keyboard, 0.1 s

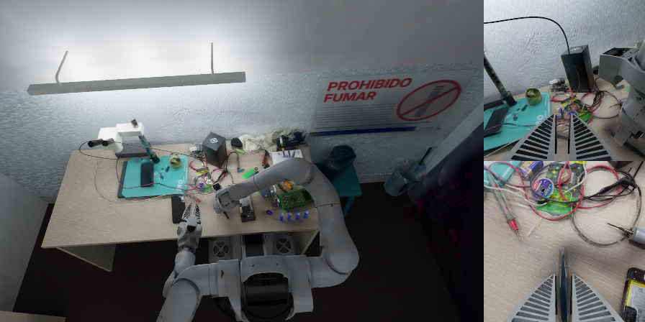R -141 1343 570, -18 94 29, 86 0 51, 20. L -251 1183 502, -4 37 93, 96 28 -7, 18. Camera 1367, -2 85 53, 100 2 0

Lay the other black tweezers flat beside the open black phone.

-
